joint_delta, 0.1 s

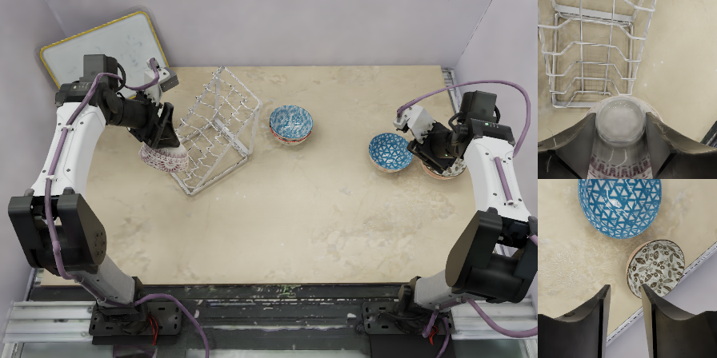R joints -16 84 69 -47 -19 -70, 345 -372 156, 50 20 -84, 77 -55 33, 30. L joints 3 93 88 -58 40 35, 363 232 212, 36 -62 -70, -72 -66 22, 48. Camera -165 15 963, 48 -1 -87, 0 -100 1

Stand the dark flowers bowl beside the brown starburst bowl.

R461558544439516460501 L508488464552462563457
